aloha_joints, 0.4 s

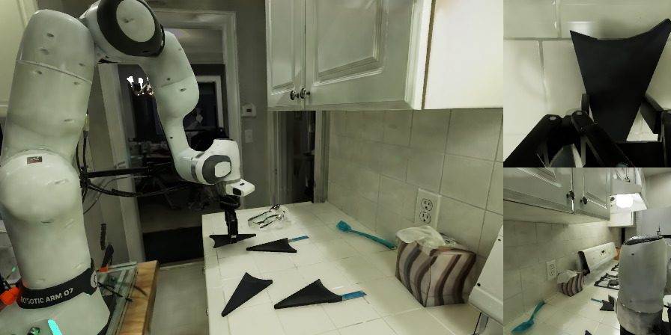R joints 29 17 5 -143 -7 161 42, 388 270 29, 1 1 -100, 1 100 1, 54. Camera 282 -526 462, 22 95 -23, 97 -24 -4
[0.500, 0.297, 0.084, -2.489, -0.125, 2.804, 0.734, 0.61]

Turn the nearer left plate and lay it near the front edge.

[0.516, 0.347, 0.071, -2.453, -0.125, 2.806, 0.779, 0.15]
